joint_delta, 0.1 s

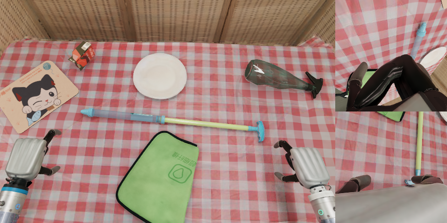R joints 23 -70 1 -85 -76 70 2, 389 -359 124, 23 49 -84, 96 4 29, 70, tips -9 82 129, -19 140 144, -26 79 95, -37 81 73, -56 79 71. L joints -24 -77 -6 -103 65 77 28, 390 295 139, 31 -49 -81, 93 -3 37, 89, tips 18 70 135, 29 149 140, 29 79 81, 42 79 67, 57 78 57. Camera 248 -13 861, 36 -1 -93, 3 -100 3

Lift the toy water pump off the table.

R536502509523541444502492t500502498i500497500 L434483465498403456555495t500501499i500499500
